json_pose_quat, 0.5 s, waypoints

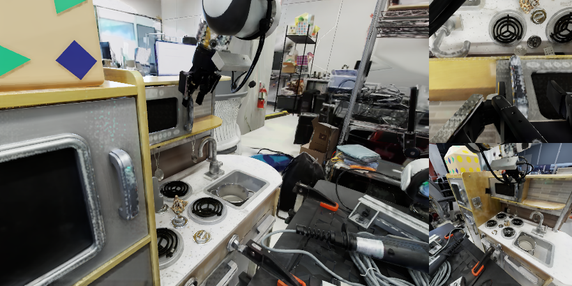R 688 -33 360, 38 0 -92, -2 100 0, 51. Camera 231 401 473, 60 -71 -36, -75 -66 4
{"arm": {"position": [0.688, -0.033, 0.360], "rotation": [0.194, -0.009, 0.981, 0.001], "gripper": 0.051}}

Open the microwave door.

{"arm": {"position": [0.708, -0.040, 0.356], "rotation": [0.188, -0.016, 0.982, 0.002], "gripper": 0.050}}
